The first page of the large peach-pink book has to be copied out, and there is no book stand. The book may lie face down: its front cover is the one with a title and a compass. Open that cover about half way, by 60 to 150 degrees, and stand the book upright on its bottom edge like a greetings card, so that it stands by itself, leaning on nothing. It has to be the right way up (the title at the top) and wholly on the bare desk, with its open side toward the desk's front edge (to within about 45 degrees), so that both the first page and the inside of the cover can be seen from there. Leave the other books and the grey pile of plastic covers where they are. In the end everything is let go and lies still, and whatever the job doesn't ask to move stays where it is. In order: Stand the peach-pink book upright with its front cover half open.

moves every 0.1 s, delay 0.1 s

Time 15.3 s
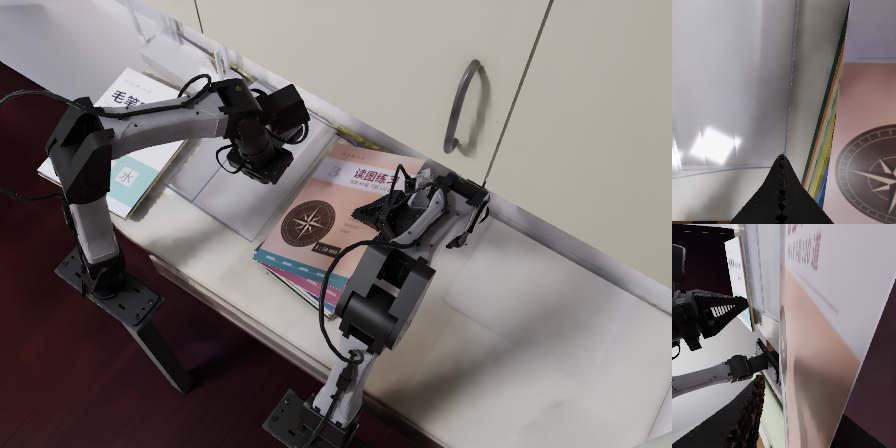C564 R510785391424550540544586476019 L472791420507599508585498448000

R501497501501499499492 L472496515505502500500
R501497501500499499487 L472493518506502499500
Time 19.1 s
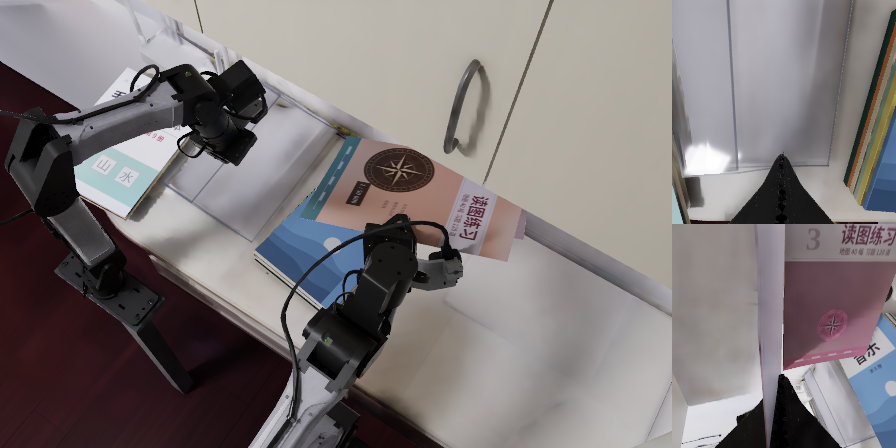C564 R524732366536534587510591460001 L458786428510598516585500447000

R539464486510535476499
R539463484509535476499
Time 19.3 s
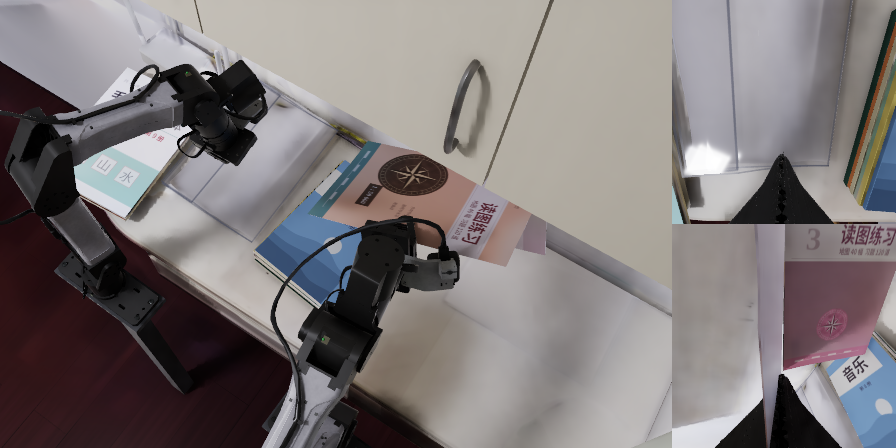C564 R527733366548534581512589456001 L458786428510598516585500447000

R539467482507534475499
R537471482505532475499
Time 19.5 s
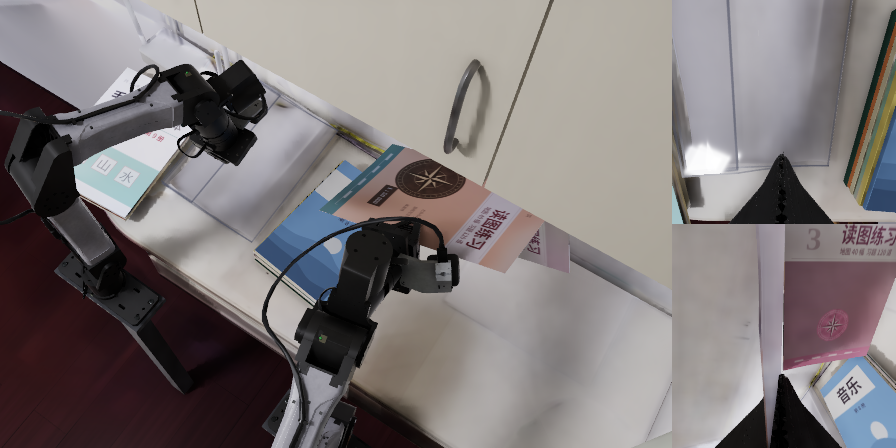C564 R530733364560532574515586451001 L458786428510598516585500447000

R535474482503531475499
R532477482501529476499
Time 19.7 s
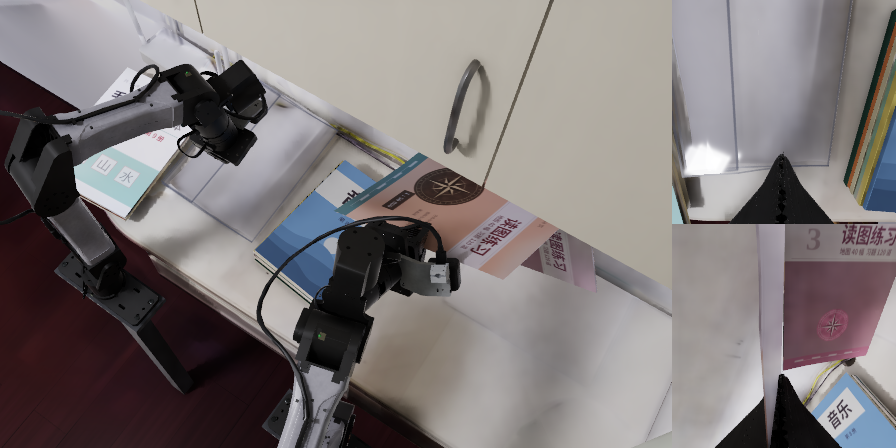C564 R534734362570529565517582445001 L458786428510598516585500447000

R529479482499527477499
R527482481498526477499
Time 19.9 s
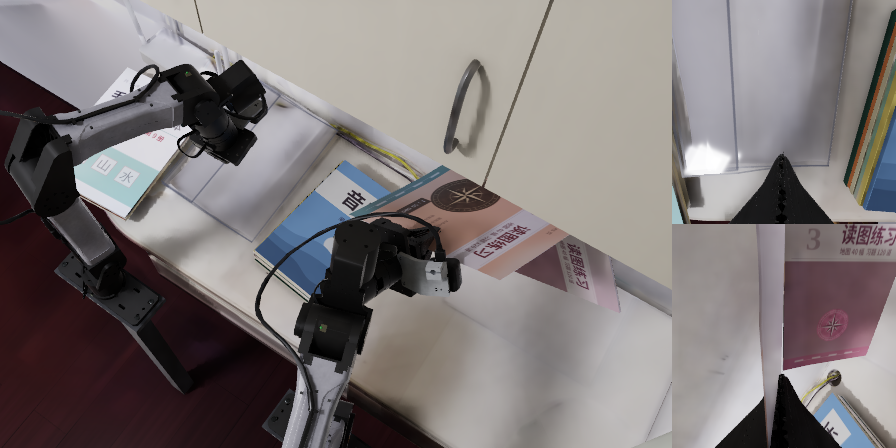C564 R538736361578528556518575437001 L458786428510598516585500447000

R525485481497525478499
R523491482495524478499
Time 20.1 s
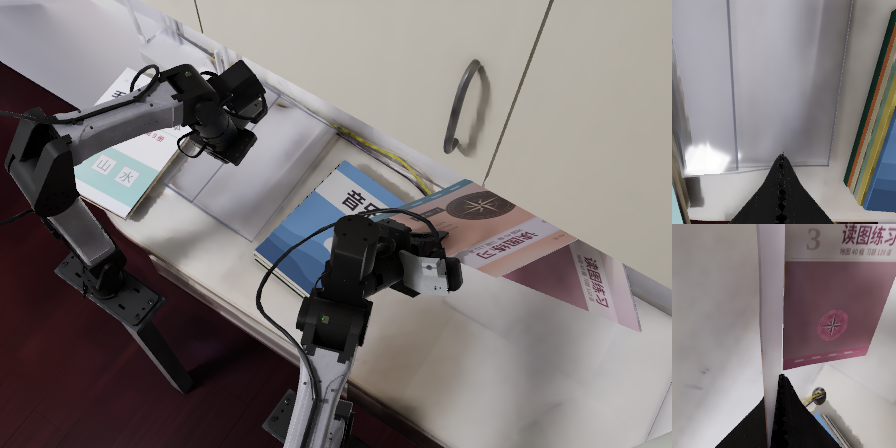C564 R541739360584526547519568429001 L458786428510598516585500447000

R522493482495523479499
R521498483493521479499
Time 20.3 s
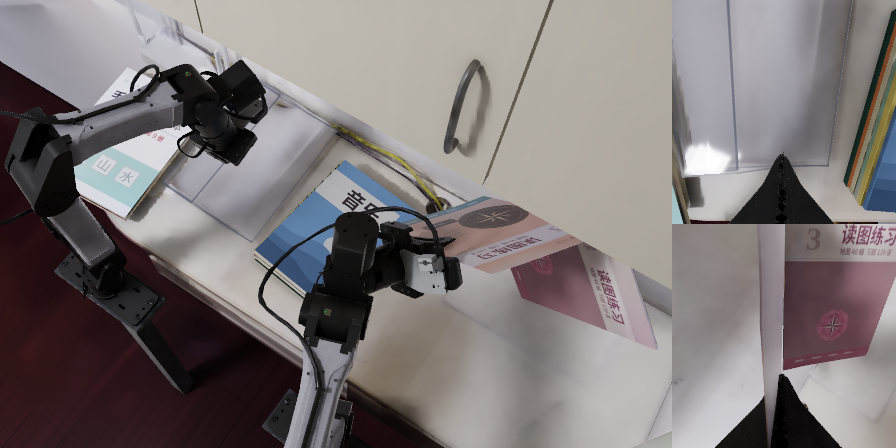C564 R544742359590523538518559421001 L458786428510598516585500447000

R520502485492520480499
R518508489492517482499
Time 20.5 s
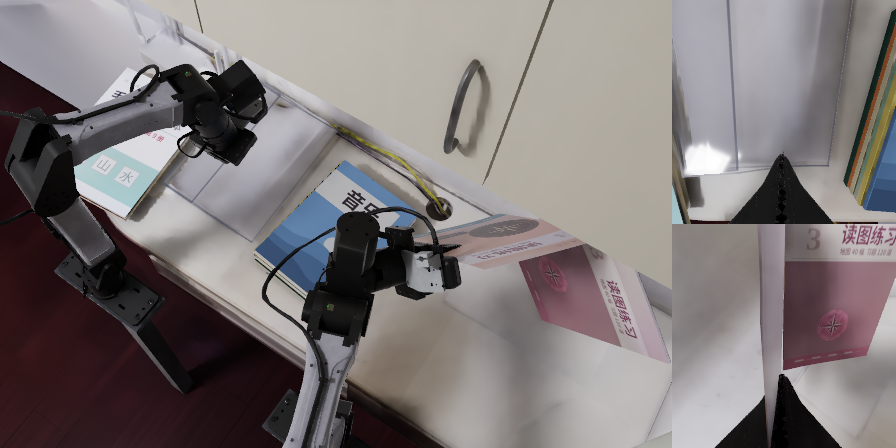C564 R547747358593520531518549415001 L458786428510598516585500447000

R516511492493515484499
R514508493496512486499
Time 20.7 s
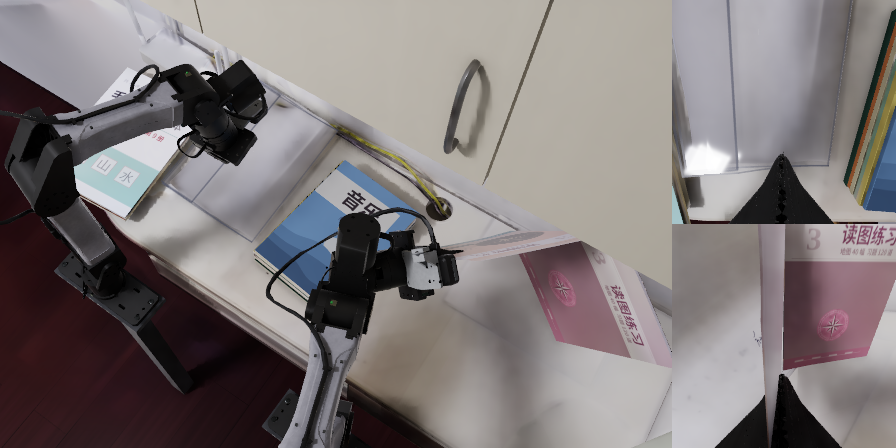C564 R549753359595518527518538409001 L458786428510598516585500447000

R512503492499511488499
R511498492502509490499
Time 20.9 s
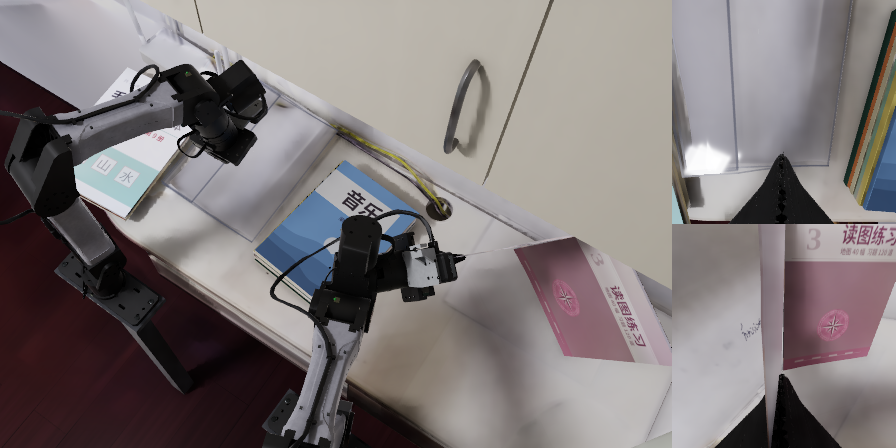C564 R550758359596517524518530406001 L458786428510598516585500447000

R509495493504509491499
R508495492505508491499
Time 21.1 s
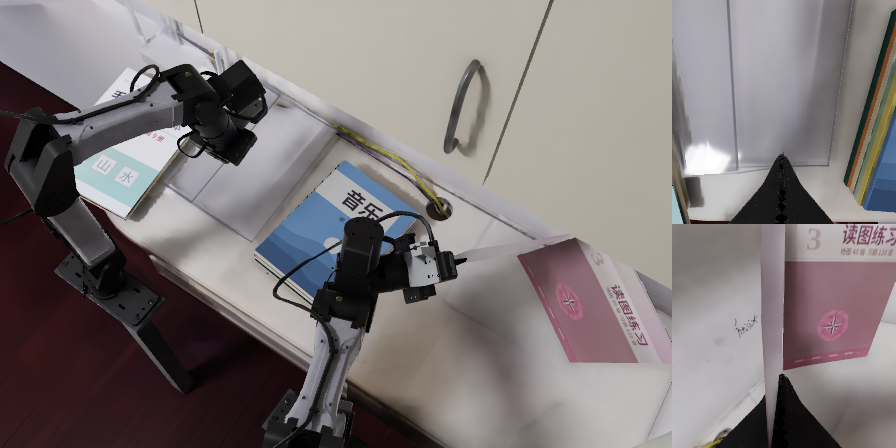C564 R551761360596517523518526405001 L458786428510598516585500447000

R506494492505508492499
R506492491506508492499
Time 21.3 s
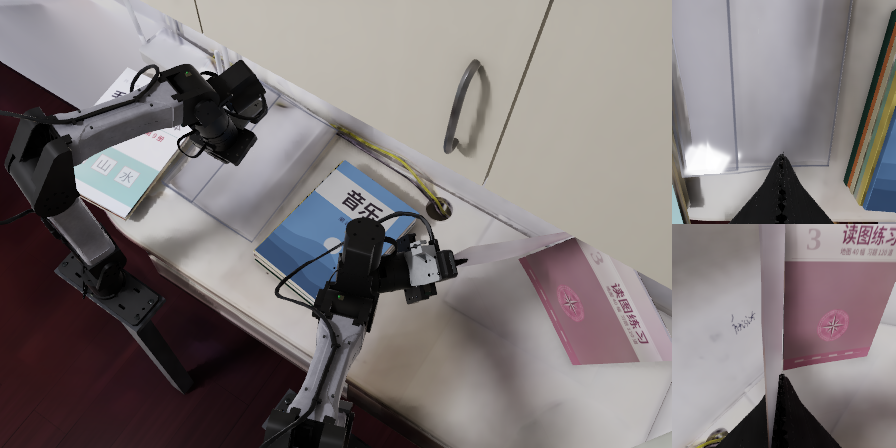C564 R552763360596517523519523404001 L458786428510598516585500447000

R506489491507508493499
R506490490507508493499
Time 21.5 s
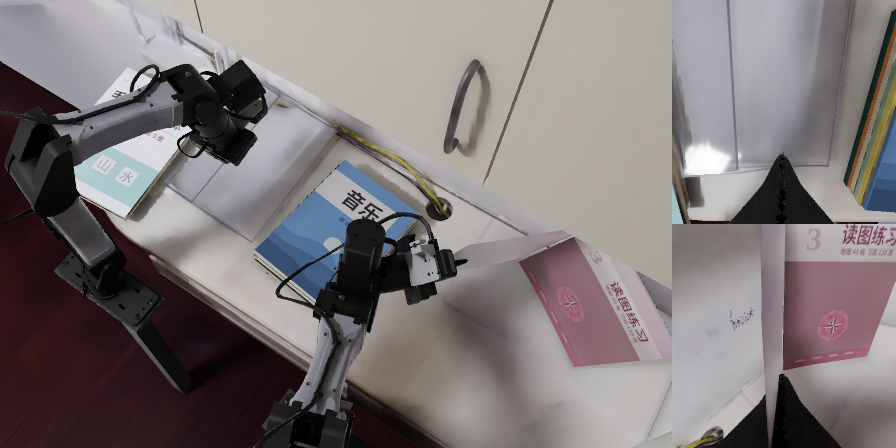C564 R552764361596516523519521404001 L458786428510598516585500447000

R506491489507508493499
R505492490506508493499
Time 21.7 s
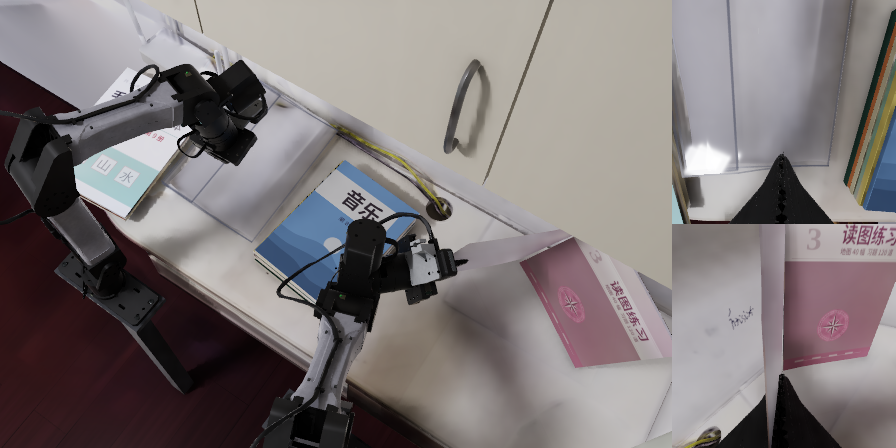C564 R552765361596516522519520404001 L458786428510598516585500447000

R505489490507508493499
R504486489508508494499
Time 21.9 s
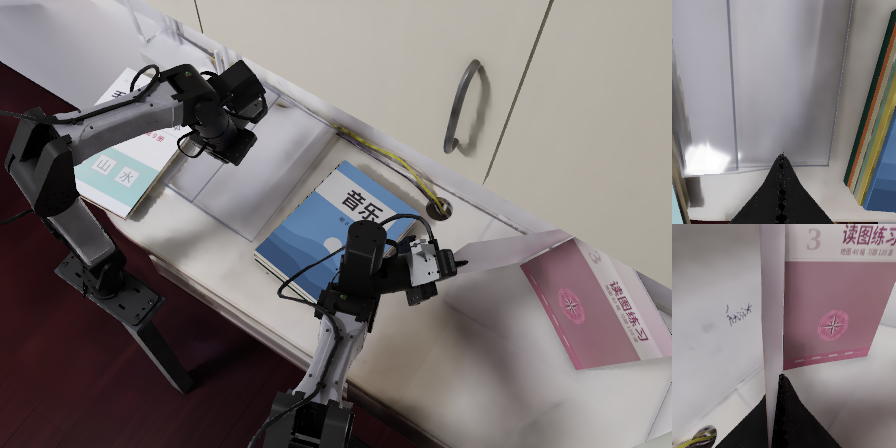C564 R553767362596516522519518404001 L458786428510598516585500447000

R504483488509508494499
R504483487509508494499
